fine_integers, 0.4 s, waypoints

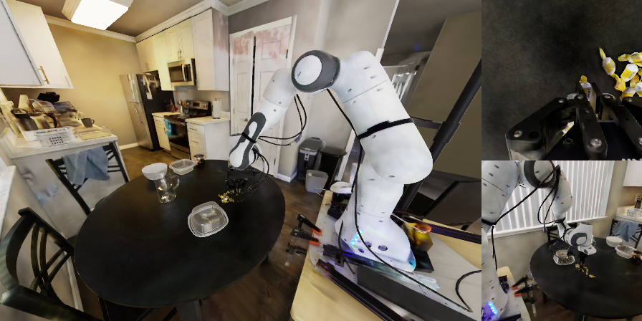R 568 -5 40, 1 0 -100, 72 69 1, 13. Camera 137 582 573, 51 -75 -41, -82 -57 1
56828,-536,4044,12343,28815,39,1276

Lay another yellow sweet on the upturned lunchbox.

57376,6283,12102,14188,28006,-68,0
